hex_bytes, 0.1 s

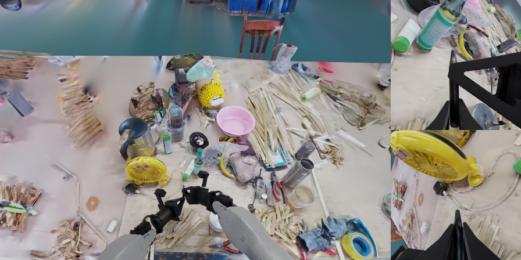R -33 846 312, -71 53 46, 68 70 23, 10. L -45 859 275, 60 38 70, 71 -65 -26, 9. Base. Camera 1009, 1 79 61, 100 -2 0

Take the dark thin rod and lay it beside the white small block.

80080080080080080083E8067FE7FA800800800FFF800800800
